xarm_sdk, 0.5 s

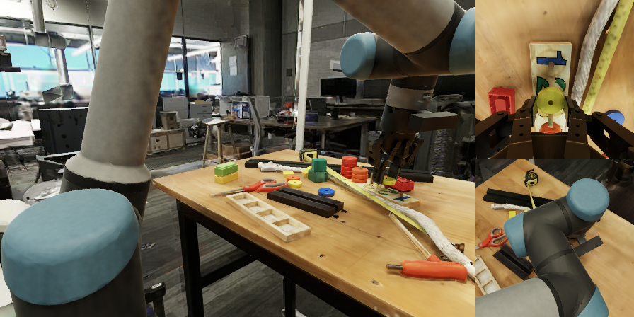R 602 -49 54, 8 19 -98, -93 35 -1, 33. Camera -40 -308 244, 62 75 -23, 77 -64 -3
arm.set_servo_cartesian([602.0, -49.4, 54.1, -179.5, 12.1, -110.7])
arm.set_gripper_position(331)

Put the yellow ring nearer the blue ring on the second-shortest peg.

arm.set_servo_cartesian([601.9, -49.5, 48.6, -179.9, 12.1, -110.8])
arm.set_gripper_position(209)
